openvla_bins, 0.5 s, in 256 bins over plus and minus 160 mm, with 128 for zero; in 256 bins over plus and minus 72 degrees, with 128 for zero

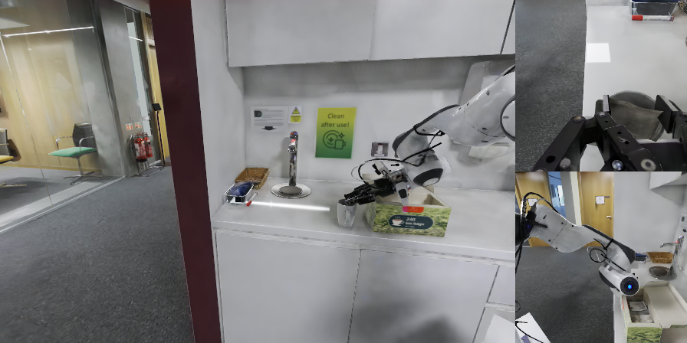R 353 110 978, -84 39 38, 27 -32 91, 53. Camera 535, -2 -95 -31

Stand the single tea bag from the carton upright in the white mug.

128 128 129 128 128 128 60
